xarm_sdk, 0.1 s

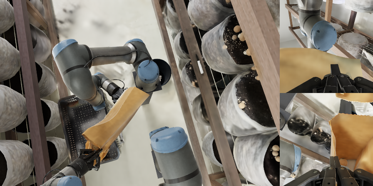R -331 -88 1211, 59 32 -74, -61 77 -16, 2. L -144 135 1041, 54 -75 39, 83 55 -9, 0. Camera -117 -30 2192, 4 18 -98, 97 -23 0
right.set_servo_cartesian([-330.7, -88.4, 1210.8, -168.0, 40.9, -133.7])
right.set_gripper_position(16)
left.set_servo_cartesian([-143.9, 134.9, 1041.0, -13.8, 66.6, -68.8])
left.set_gripper_position(0)

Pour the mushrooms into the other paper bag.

right.set_servo_cartesian([-329.6, -88.5, 1207.6, -168.0, 41.5, -133.3])
right.set_gripper_position(20)
left.set_servo_cartesian([-142.2, 136.0, 1041.0, -12.5, 66.5, -67.6])
